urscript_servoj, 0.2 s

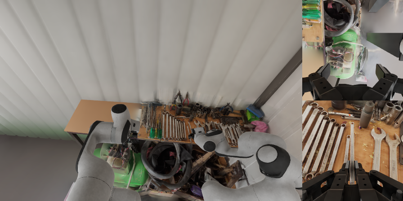R joints -70 36 59 -138 -147 160 60, 533 -245 72, 66 5 -75, 20 -97 11, 8. L joints 1 -41 0 -154 -1 113 45, 327 249 304, 0 -1 -100, -100 -1 0, 85. Camera -63 76 1146, 66 5 -75, 8 -100 1
servoj([-1.2150, 0.6296, 1.0351, -2.4015, -2.5735, 2.7947, 1.0419]) # right
rq_move(231) # right
servoj([0.0103, -0.7212, -0.0067, -2.6885, -0.0100, 1.9653, 0.7778]) # left
rq_move(0) # left

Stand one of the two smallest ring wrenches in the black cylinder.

servoj([-1.0976, 0.4167, 0.9894, -2.3830, -2.4051, 2.8810, 0.8148]) # right
rq_move(255) # right
